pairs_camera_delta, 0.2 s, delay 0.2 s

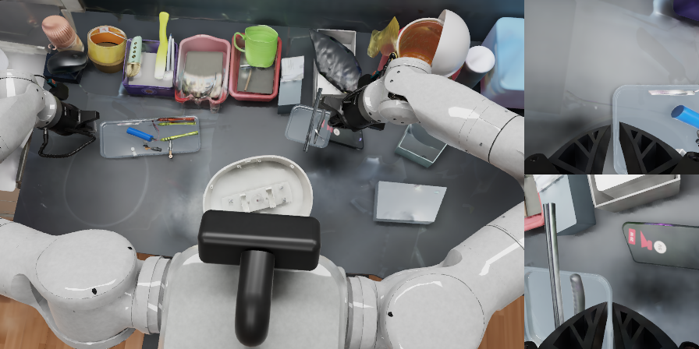R 158 -109 1084, -37 13 92, 89 33 31, 4. L -419 -110 1186, 23 13 97, 97 -15 -21, 17. Camera 1165, 0 -26 -96

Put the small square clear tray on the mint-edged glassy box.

R: position x=+105 y=+41 z=+13 rotation rx=-0.1 ry=+3.8 rz=+13.5 grip=-4 | L: position x=+0 y=+0 z=+0 rotation rx=+0.0 ry=+0.1 rz=+0.0 grip=+1
